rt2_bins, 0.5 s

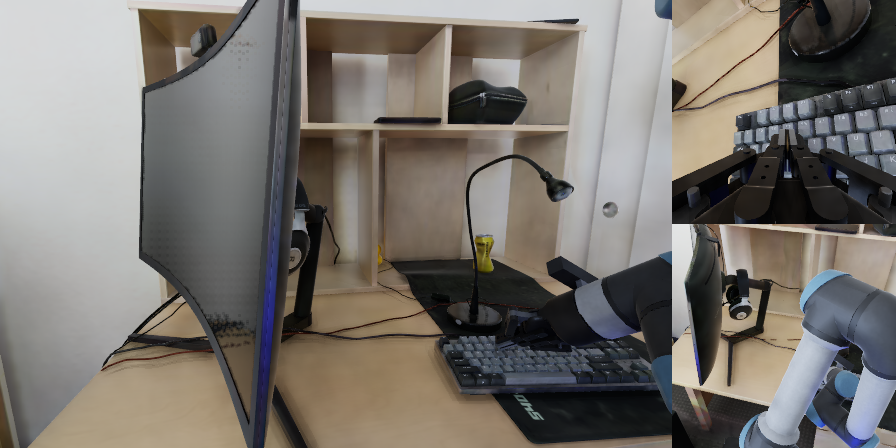R 497 10 66, 70 31 -65, -8 -86 -50, 1. Camera 22 393 375, 97 -16 -18, -16 -99 -1

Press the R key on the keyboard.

0 128 128 127 128 128 128 255
